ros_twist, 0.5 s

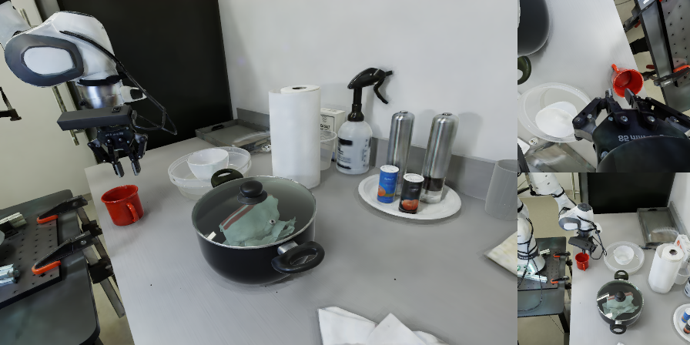R 335 18 138, -2 2 -100, -87 49 2, 35. Camera 256 -669 390, 52 74 -44, 79 -61 -9

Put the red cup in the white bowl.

twist: {linear: {x: -0.001, y: 0.000, z: -0.099}, angular: {x: 0.00, y: 0.00, z: 0.00}}
gripper: {position: 0.036}
